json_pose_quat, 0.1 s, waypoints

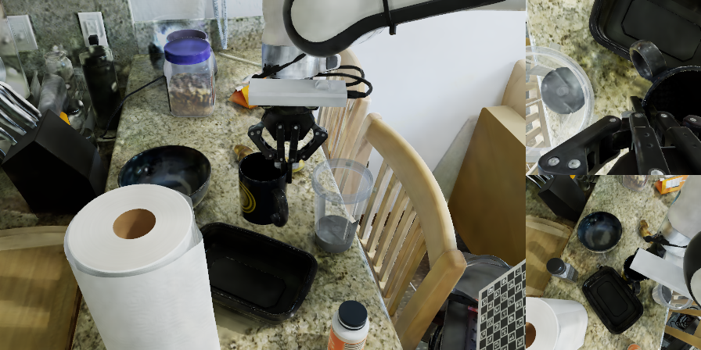R 522 35 151, -9 24 -97, 93 37 0, 7. Camera 321 582 628, 31 -71 -63, -91 -41 0
{"arm": {"position": [0.522, 0.035, 0.151], "rotation": [0.107, -0.557, -0.820, -0.074], "gripper": 0.007}}

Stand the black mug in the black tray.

{"arm": {"position": [0.521, 0.111, 0.151], "rotation": [0.113, -0.520, -0.843, -0.074], "gripper": 0.000}}
